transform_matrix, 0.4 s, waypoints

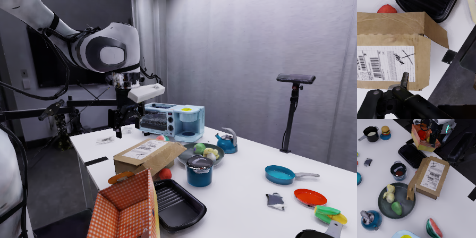R 341 216 242, 1 16 -99, -92 -38 -7, 87. Camera 105 -411 458, 57 78 -25, 81 -59 -3
matrix: 0.387 -0.922 0.011 0.341 -0.911 -0.380 0.159 0.216 -0.143 -0.072 -0.987 0.242; gripper: 0.087

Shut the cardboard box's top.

done
